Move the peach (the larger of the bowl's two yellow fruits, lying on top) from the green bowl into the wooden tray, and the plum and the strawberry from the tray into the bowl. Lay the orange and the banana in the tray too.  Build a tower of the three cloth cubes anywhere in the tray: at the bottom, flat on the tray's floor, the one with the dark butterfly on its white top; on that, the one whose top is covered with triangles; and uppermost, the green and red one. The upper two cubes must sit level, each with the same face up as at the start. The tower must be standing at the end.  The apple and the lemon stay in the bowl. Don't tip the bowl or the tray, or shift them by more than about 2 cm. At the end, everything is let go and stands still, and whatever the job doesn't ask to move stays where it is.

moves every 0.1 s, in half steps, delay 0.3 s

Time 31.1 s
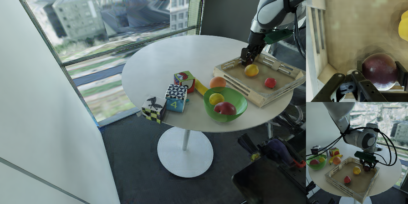C545 R619618430500600499410500457054e644483337

hold
R506484487
R512470477
R520432456500508500490
R527396435500514500490
R519372429499526503490
R504364428498532501490
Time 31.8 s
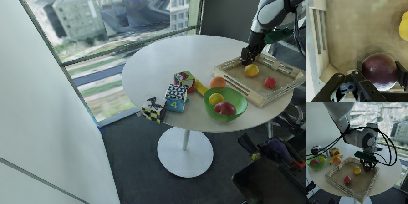C545 R620617430501600499410500457054e643481335

R467382399496546500490
R433406373496558500490
R402438344494572501490
R389458326493582500490
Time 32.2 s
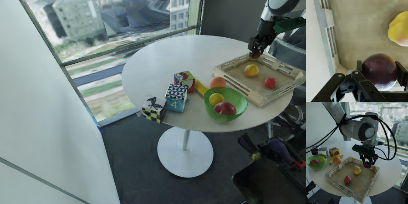C545 R622600425500600502404501472054e641471325

R383470320496590500490
R385476324499594498490
R391478325501596497490
R395478328501596497490
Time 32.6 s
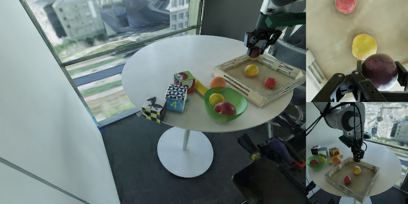C545 R605593405499600499401500511054e634461311

R397480331501592497490
R396480334502588499490
R402488344502576499490
R407494353502566499490
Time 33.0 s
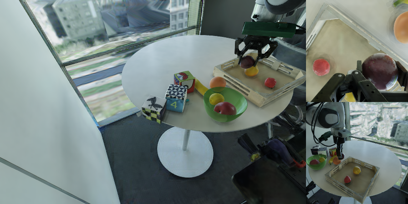C545 R586591382500600499418500557054e626455297

R424510378501546497490
R438524402499532498490
R465540437499518498490
R483552463498510501490
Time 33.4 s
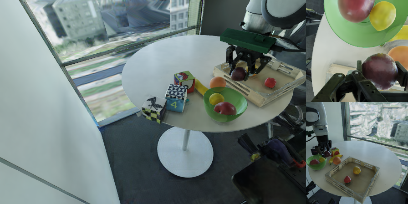C545 R569591360500600500442500582054e622453286

R496554481
R497554488
R500548488
R502540492
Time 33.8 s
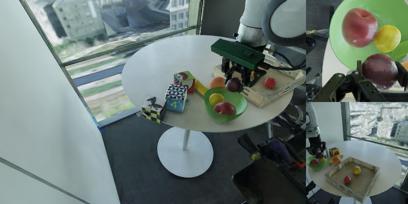C545 R565595353500600502449499586054e621453285

R503528494
R501518495
R501510497
R501508497
